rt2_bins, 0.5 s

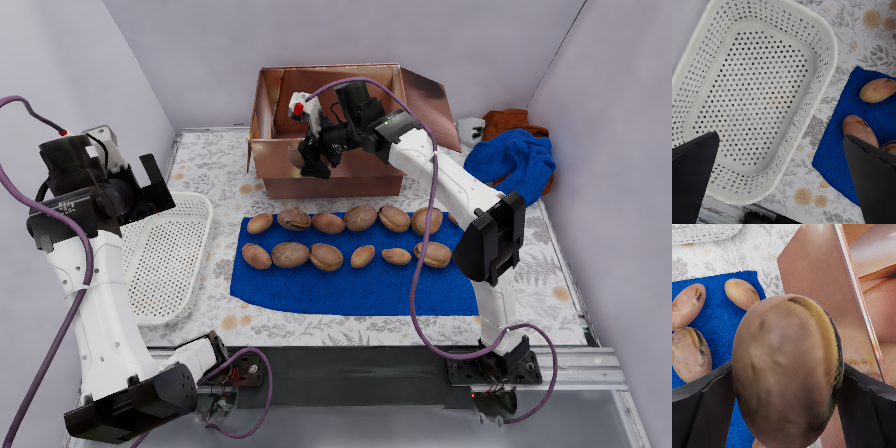R 406 100 252, 22 84 -50, 97 -21 8, 63. L 249 410 304, 68 29 -68, 39 -92 0, 92. Camera -126 23 852, 51 2 -86, 0 -100 -2

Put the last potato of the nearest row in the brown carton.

0 138 121 126 129 133 119 194 128 128 128 128 128 128 0
